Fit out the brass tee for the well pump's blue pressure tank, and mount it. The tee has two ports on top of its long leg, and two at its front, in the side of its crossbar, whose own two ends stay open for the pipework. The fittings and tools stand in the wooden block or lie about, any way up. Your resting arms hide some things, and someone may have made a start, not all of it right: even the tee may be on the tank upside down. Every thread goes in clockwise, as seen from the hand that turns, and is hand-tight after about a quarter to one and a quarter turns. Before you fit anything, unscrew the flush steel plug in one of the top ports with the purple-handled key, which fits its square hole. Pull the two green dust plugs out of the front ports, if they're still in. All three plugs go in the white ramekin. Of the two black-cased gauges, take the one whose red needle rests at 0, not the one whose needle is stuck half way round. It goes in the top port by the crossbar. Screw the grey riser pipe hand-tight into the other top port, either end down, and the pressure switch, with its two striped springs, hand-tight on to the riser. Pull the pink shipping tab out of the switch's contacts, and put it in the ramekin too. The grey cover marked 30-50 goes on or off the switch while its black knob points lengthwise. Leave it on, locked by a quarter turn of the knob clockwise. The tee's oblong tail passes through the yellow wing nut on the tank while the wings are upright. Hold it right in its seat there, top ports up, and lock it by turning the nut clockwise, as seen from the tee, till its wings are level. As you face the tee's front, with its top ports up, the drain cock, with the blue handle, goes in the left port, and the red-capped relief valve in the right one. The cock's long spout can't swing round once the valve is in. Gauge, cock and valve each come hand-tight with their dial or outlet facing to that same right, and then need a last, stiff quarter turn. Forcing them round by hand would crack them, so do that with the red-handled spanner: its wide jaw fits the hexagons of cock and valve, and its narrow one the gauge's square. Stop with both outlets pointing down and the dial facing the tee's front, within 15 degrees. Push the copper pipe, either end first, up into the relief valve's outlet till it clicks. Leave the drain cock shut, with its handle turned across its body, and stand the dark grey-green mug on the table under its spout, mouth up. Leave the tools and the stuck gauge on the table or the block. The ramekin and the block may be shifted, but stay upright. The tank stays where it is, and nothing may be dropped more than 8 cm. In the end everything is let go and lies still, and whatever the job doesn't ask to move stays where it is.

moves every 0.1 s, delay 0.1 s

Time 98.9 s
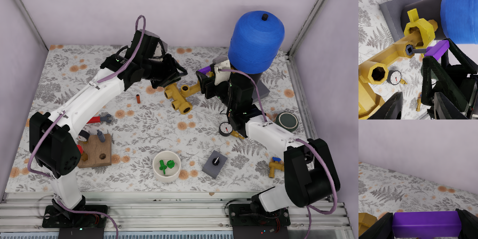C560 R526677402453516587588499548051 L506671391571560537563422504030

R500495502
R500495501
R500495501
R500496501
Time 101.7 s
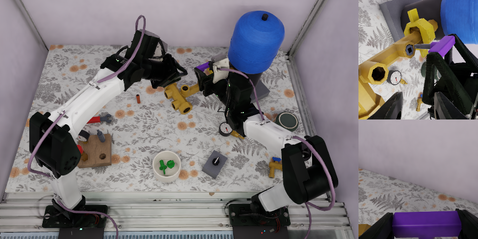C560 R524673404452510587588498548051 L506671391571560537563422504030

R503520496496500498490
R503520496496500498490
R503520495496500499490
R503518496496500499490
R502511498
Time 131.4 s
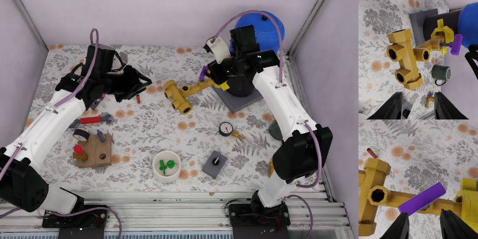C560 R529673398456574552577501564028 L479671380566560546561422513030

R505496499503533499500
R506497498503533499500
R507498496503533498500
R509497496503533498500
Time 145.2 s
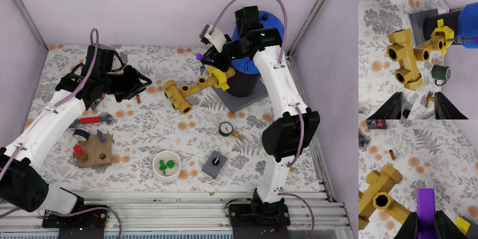C560 R524667404436569535542493591014 L479671380566560546561422513030

R499504490496500499490
R499503490496500499490
R499503491496500499490
R499502492497500499490
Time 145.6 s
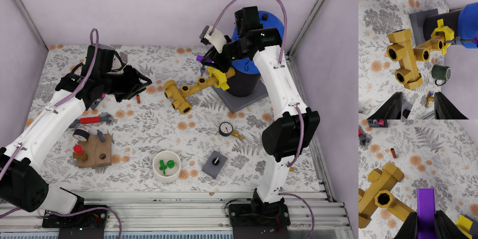C560 R524667403437570533541494591014 L479671380566560546561422513030

R499501494
R498500497
R498499498
R498498498
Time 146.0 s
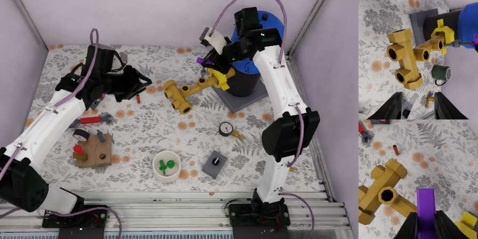C560 R524668402437571532541496591014 L479671380566560546561422513030

R499498499
R500498499
R501498499
hold
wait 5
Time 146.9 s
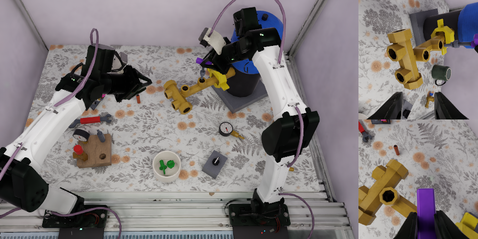C560 R524668402437571532541496591014 L479671380566560546561422513030

hold
hold
hold
hold
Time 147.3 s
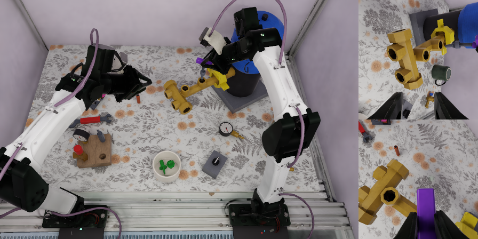C560 R524667401437571532541496591014 L479671380566560546561422513030

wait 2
R501498496497500499490 L499503500504499506510
R502496492494500499490 L498506500508499513510
R502488491494500499490 L501507497511500519507
R501480495496500499490 L504506493513502522500
R500482499496500499490 L505504490515503524500
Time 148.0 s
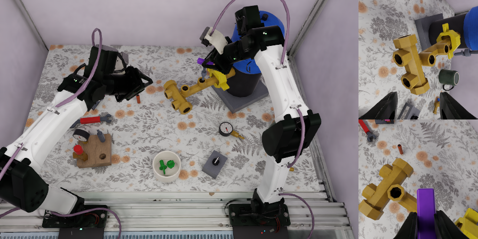C560 R524664399438572531541497591014 L479672380560563549568428509039

R499488501495500499490 L504501490516503524500
R498495503495500499490 L503498491517503524500
R497496504496500500490 L502496491518503524500
R495497505497500502490 L501495491518502524500
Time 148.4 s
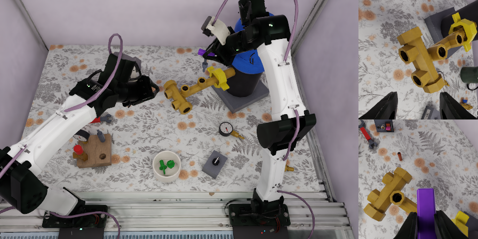C560 R524655400437571532541495591014 L483675377549569554582443497039

R492497507498499504490 L501493491519502524500
R485502502495497507490 L500493491519502525500
R478506499492495510490 L500493491519502525500
R471516487485493513490 L499494492518502525500
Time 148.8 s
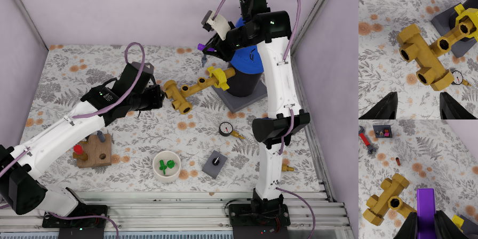C560 R523652401436569534542495591014 L487675374538569561592463485039

R464524480480491516490 L499495492518501525500
R461529474477491517490 L501498492517501524500
R461516471481491519490 L503500491516502524500
R461506470484492520490 L503504491515502524500
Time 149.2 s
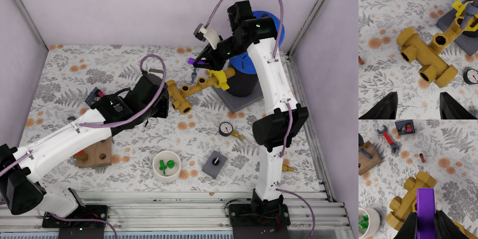C560 R515665395429569514538520590014 L490673370528566570596485475039

R464502472485492519490 L503507493514501523500
R471499479489493516490 L500507497511500519500
R474500483490494514490 L499507498509499515500
R478501484490495513490 L498505499507499512500
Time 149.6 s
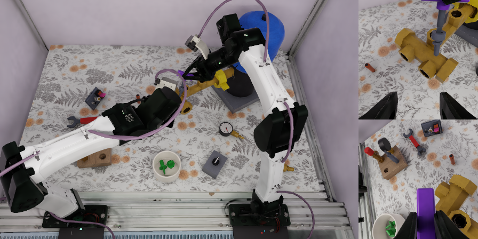C560 R507670388421561500530538587014 L493674367521562575595504470039

R479500483490495512490 L499505498506499510500
R481497484491495512490 L501506497505500508500
R485493488495495510490 L500506498504500507500
R487492489496496509490 L499506500503499506500
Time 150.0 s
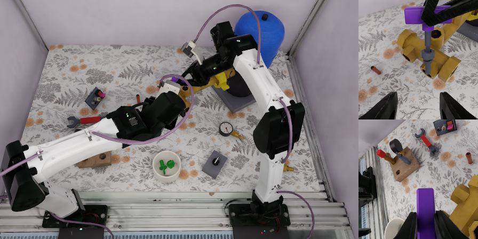C560 R503674384417556493526549583014 L494674366518561578595511469039

R489493489496496509490 L498504501503499505500
R488495487495496508490 L498504501502498504500
R488495487495496508490 L498503500502498503500
R488495488495496508490 L498503500502498503500
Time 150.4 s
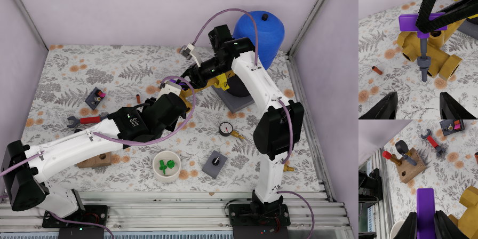C560 R501675383416553490523553582014 L494675366517560578594513469039

R489494489495496508490 L499503500502499503500
R491492491497496507490 L499503500
R493491492498497507490 L499502501
R494491493498497506490
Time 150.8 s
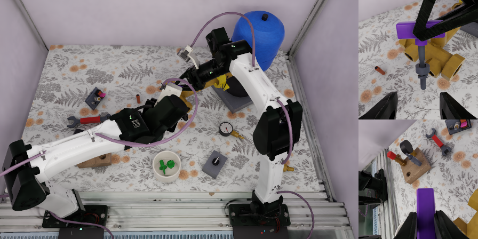C560 R500676381415551487521556580014 L494676366515559579594516470039

R495492493498497505490
R495490494499497505490
R495490494499497505490
R495491494499497505490
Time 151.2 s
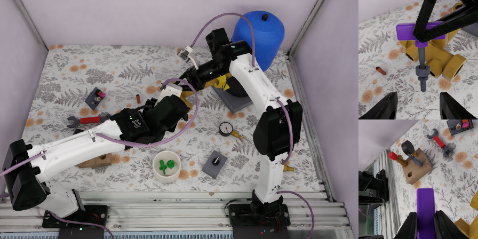C560 R499675381414549486520557580014 L494676366514559579594517471039

R496493496500498503490
R498495498
R500497499
R501497500
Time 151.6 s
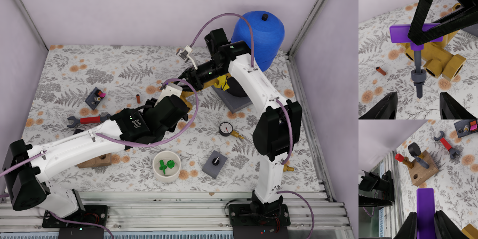C560 R498674379413546484516559579014 L494676366514559579594517471039

R501498501
R501498501
R501498501
R501498501
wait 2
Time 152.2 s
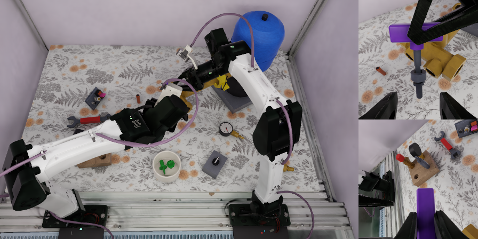C560 R498674379413546484516559579014 L494676366514559579594517471039

hold
hold
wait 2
L501504499494504497500
L503507498487508495500
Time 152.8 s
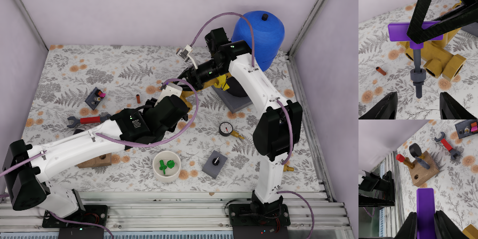C560 R498673379413546484516558580014 L494676366515559579594517470039

L501505502487508493500
L497499508488506493500
L500496509493504493500
L504494508496504494500
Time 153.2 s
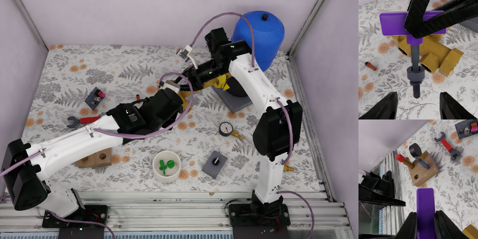C560 R498673379413546484516558580014 L493679367521567572593509465039

L507496508498503496500
L508499510499502497500
L507499511500501497500
L507498512501501497500
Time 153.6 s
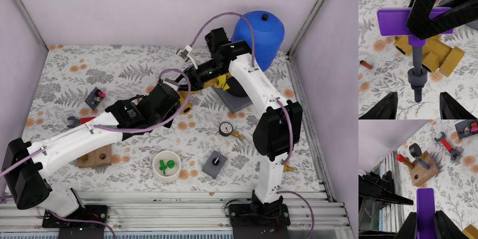C560 R498673379413546484516558580014 L493681369523569569593506463039

L506496511501501497500
L506497511501501497500
L505499510
L505499510
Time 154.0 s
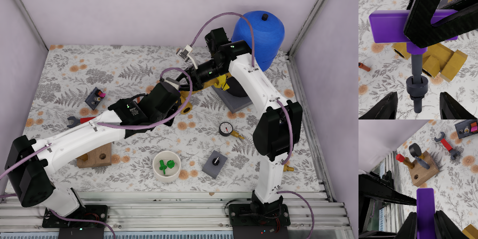C560 R498673379413546484516558580014 L494683371523569568592506462039

L504500509
L503499507
L502499506
L501499504
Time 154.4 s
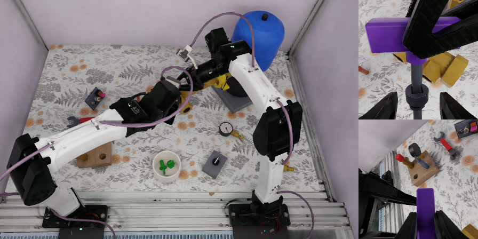C560 R498673379413546484516558580014 L495683373524568569592505462039

L501500503
L501500503
L501500503
L500500502
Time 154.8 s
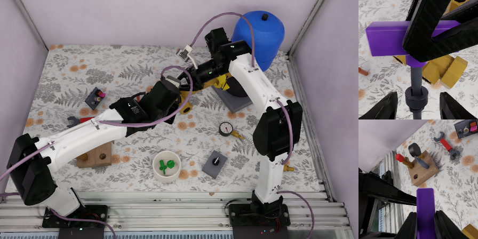C560 R498673379413546484516558580014 L495683373525568569592505462039

hold
L501499501500500500460
L501499500500500500460
L500499500500499500476
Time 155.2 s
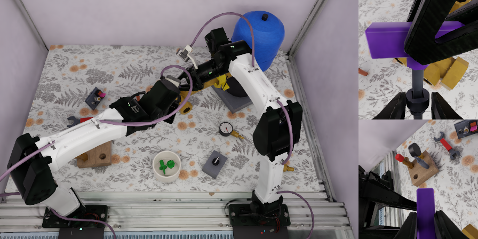C560 R498673379413546484517558580014 L495683374525568568592504462021

L500498500500499500483
L500498500500499500483
L500498500500499500483
hold
L500498500
hold
L500498500
L500498500
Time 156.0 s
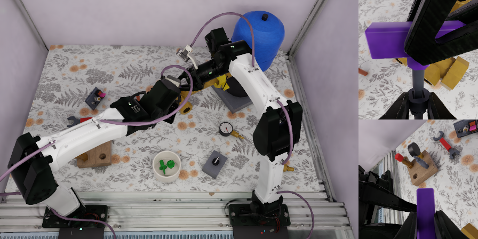C560 R498674379413547485517558580014 L495684374525569568592504462018

L500498500
L499498501
L499498501
L499498501
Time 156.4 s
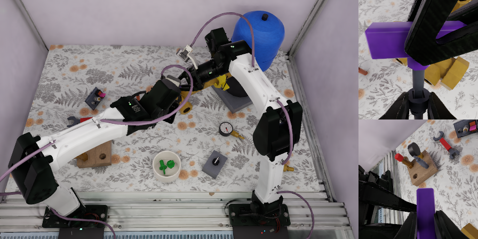C560 R498674379413547485517558580014 L495683374525569568593504462018

L500498500
L499498501
L499498501
L499498501
hold
R502499500498500500490
R504498500497500500490
R505495502497500499490
R505495502496500499490
R505496504495500499490 L499504498
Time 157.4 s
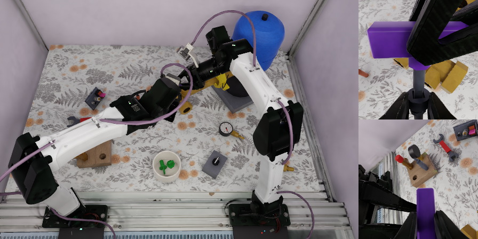C560 R499671380413547486516556581014 L496681375525567570593504463018

R504498504494499500490 L497509496498501502490
R502502505493499500490 L498508497498501502490
R502507508493499499490 L499507497
R503513509494499498490 L499506497
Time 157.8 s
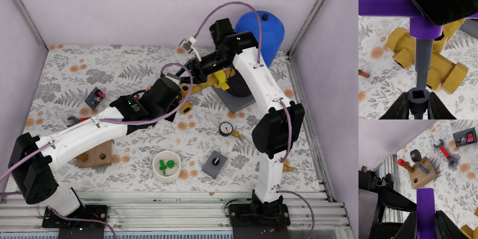C560 R500665381412546487516554583014 L495682374524568570593504463018

R504514509497499497490 L500505498
R510516508501500494490 L500502499
R515518507505500491490
R522519508509501487490 L501498500
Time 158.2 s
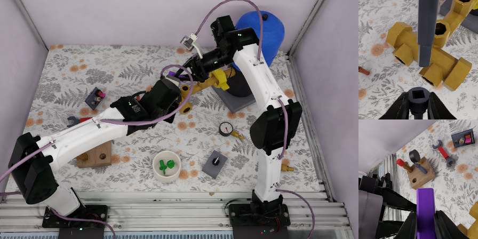C560 R501665383413547487516553584014 L495683374523569569593505463018

R528518509514501484490 L501499500
R533514508517501483490 L502499499
R537509507520501482490 L502499499
R539505505522501482490 L501500498499501500490
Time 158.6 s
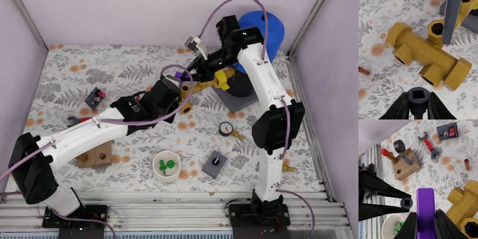C560 R507668386418556494521540589014 L495683374523569569593505463018

R540506504521502481490 L499502498499501501490
R539512504520502481490 L500498501
R539515508520502480490 L501494504498501502490
R539517510520502480490 L504487509
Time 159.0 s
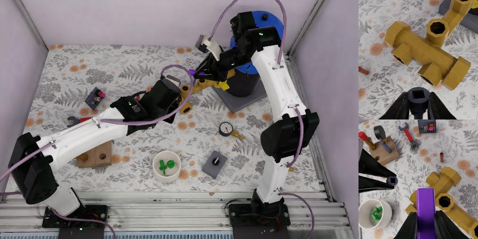C560 R518664386425566509525516595014 L495684374524569568593505463018

R539515511520502481490 L508479515
R538514510518503482490 L510475521501500500490
R536513508517503483490 L508477521
R531513506514503485490 L505483517500499500490
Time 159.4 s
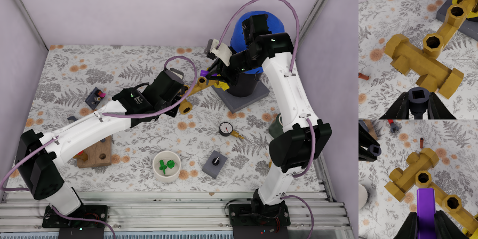C560 R527665387434572523527495596014 L497678377524569568592504462018

R527514503510503487490 L503487514
R519514505506503490490 L501496505496499501490
R514515507503502492490 L500502498494499502490
R509515508500502494490 L498513486489498503490
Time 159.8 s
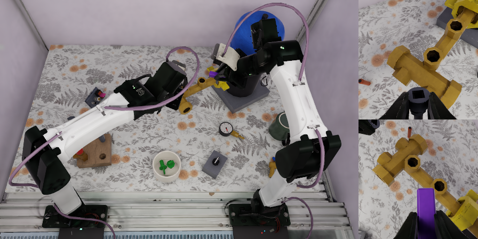C560 R533664386440574532527482594014 L499675380524570567593504462018

R508516507499502495490 L497521476485496504490
R507516506498503495490 L498527468481495504490
R507516506498503495490 L499530463480495504490
R506515505498502496490 L501527464482496503490
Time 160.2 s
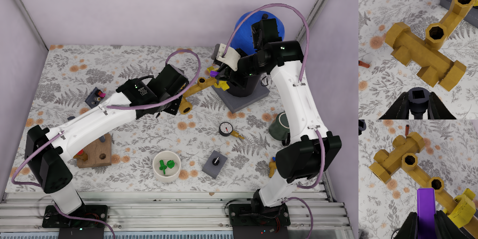C560 R534665386442574533527480594014 L497681374519579558593504465018

R504511504498502498490 L500527463482496503490
R502508504 L499529462481495504490
R500505503 L499530464482495505490
R499503502 L498535461480496506490
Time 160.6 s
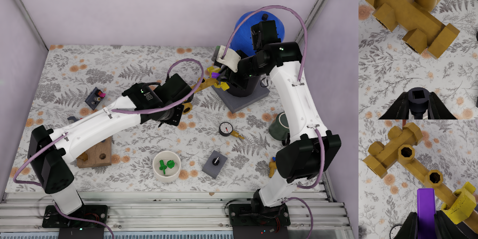C560 R536667387444576533528479594014 L497687364517587546594500466018

R499503501 L497538460479496507490
R499503500 L496537462480496507490
R500501503501500499490 L495538460480495507490
R502499505502501498490 L495539458479495507490
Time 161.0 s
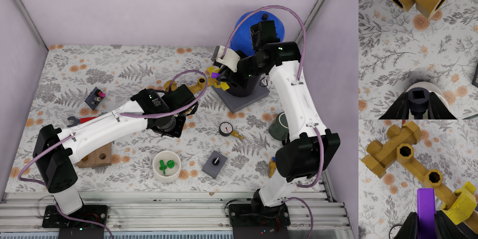C560 R536668388445576533528480594014 L498695354513594532595498469018

R503499506503501498490 L495535460480496507490
R505504497504502495490 L495536460480496508490
R506508487505503492490 L494537459480496509490
R506508483504502492490 L493532464483497508490
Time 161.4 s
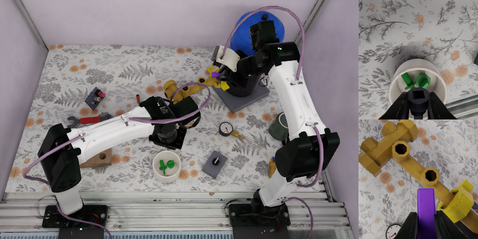C560 R537671389447578534529479593014 L498703345508598517596497472018

R507503474507503491490 L493528469485497508490
R504501470509502490490 L493524474488497507490
R504508465508502489490 L493521478490497507490
R506513466508504487490 L482518483492495507490
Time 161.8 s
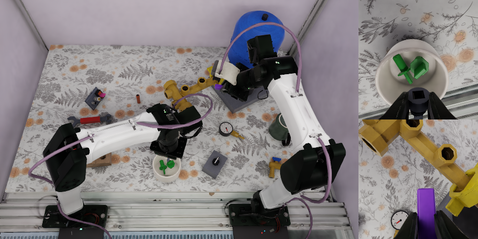C560 R540677381456582536528475593014 L497710338505600506596497473018

R509517471510507485490 L474512490494493506490
R510518476510508485490 L470507495495492505490
R508518480511509484490 L464499498497490502490
R506517485512510484490 L458492501499488499490
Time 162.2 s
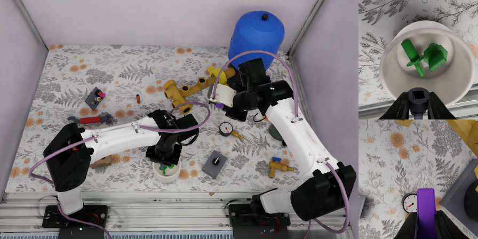C560 R541685369469586540525467591014 L492716334498600500597502477018

R504517488512510485490 L455491501499488499490
R501520491511509484490 L454492500499487500490
R499519495512509485490 L455495500499487500490
R497517498512509486490 L457499498499488501490
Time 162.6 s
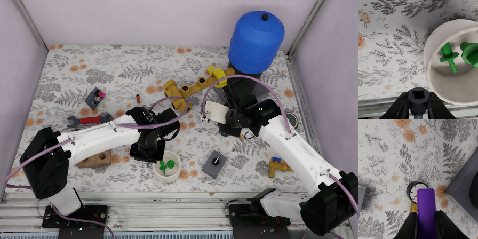C560 R541694363484587546522457588014 L479714335499600500599501488018

R493521500512508485490 L459499497499489501490
R490524504513508484490 L463498498499490500490
R491520506511507486490 L472498498499492501490
R488523509509507485490 L481499498498495501490
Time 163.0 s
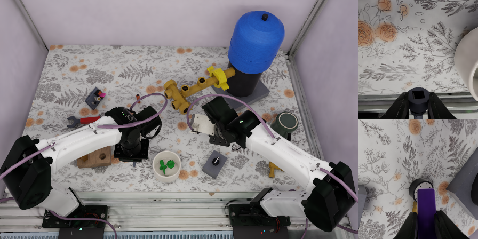C560 R537703360499585552515449585014 L467714335500600500600500499018

R486522512509506486490 L491499497
R484521513509505486490 L494500496
R480521516509504486490 L494500495
R479518521510504487490 L494500495
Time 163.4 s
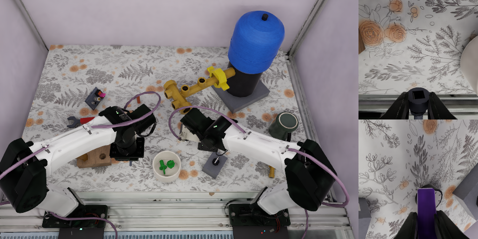C560 R533715361513584553507446584014 L465714335500600501600500502018

R478511522511504490490 L494500495
R477507524511503493490 L495500496
R479503522511502496490 L496499496
R482499519510502497490 L497499497
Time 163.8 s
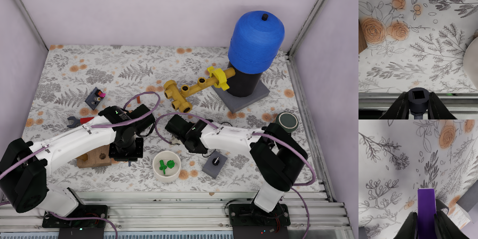C560 R528725364524580554501444583014 L464714334499600499600501502018

R487498515509502498490
R490496511508501499490
R491493509508501500490
R492493508507501500490
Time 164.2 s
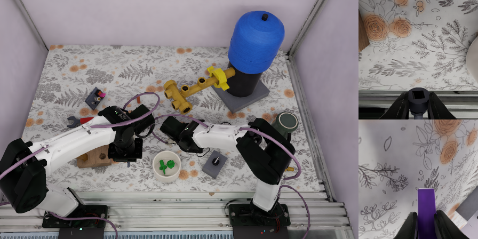C560 R526729367526579556500442581014 L463713334499600498600501502018

R494496507506501500490
R495498506506501499490
R496496505506501499490
R498498504505501499490
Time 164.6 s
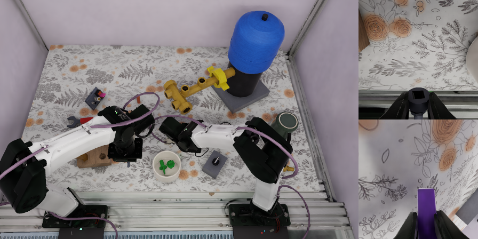C560 R524730368526578557501441581014 L463713334499600498600501502018

R499499503505501498490
R500500502504501498490
R502502500504501497490
R504502499503501496490
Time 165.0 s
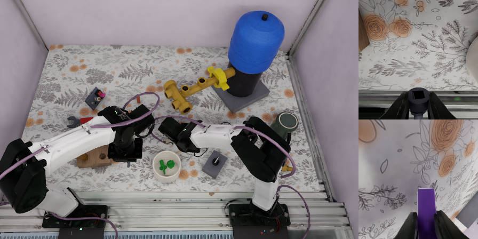C560 R523731369525578558501440580014 L463713334499600498600501502018

R504500499503501496490
R504498499503501496490
R503497499503501497490
R503496500504501497490
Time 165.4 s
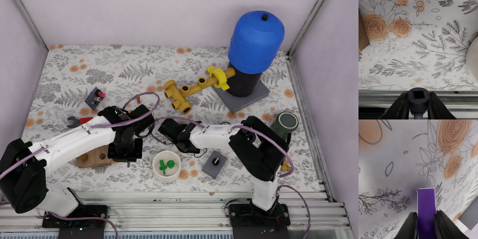C560 R524732368525578557501440580014 L463713334499600498600501502018

R503496499504501497514
R503496499504501497514
R503496499503501497514
R502497499
R502498500
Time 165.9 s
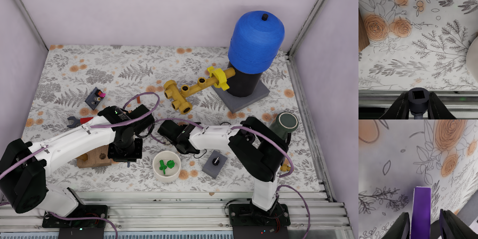C560 R524732369527576560501438578027 L463713334499600498600501502018

R502499499
hold
hold
hold
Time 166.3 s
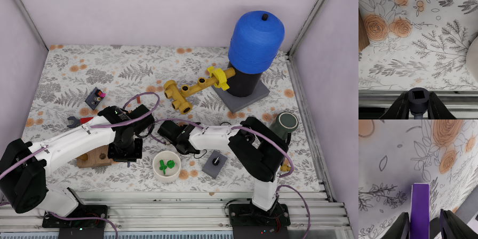C560 R524731368528575560500437578027 L463713334499600498600501502018

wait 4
R498500501
hold
hold
R502500498499500500500 L501500501
R504501496498501498500 L501500500
R504496491498501498500
R503491487497502498500 L500500500
